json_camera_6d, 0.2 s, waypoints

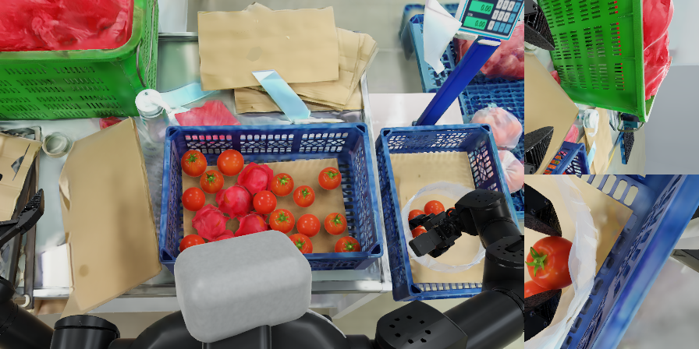R 465 193 1363, -12 33 94, -52 -83 22, 67. L -493 11 953, 33 -74 59, 94 31 -13, 92. Camera 1397, 1 -38 -92
{"right": {"position": [0.465, 0.193, 1.363], "rotation": [-0.849, 0.457, -0.267, -0.516, -0.827, 0.224], "gripper": 0.067}, "left": {"position": [-0.493, 0.011, 0.953], "rotation": [0.082, -0.596, -0.799, 0.942, 0.308, -0.133], "gripper": 0.092}}

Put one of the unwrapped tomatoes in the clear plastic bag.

{"right": {"position": [0.466, 0.196, 1.371], "rotation": [-0.849, 0.456, -0.266, -0.515, -0.827, 0.226], "gripper": 0.064}, "left": {"position": [-0.493, 0.011, 0.953], "rotation": [0.082, -0.596, -0.799, 0.942, 0.308, -0.133], "gripper": 0.092}}
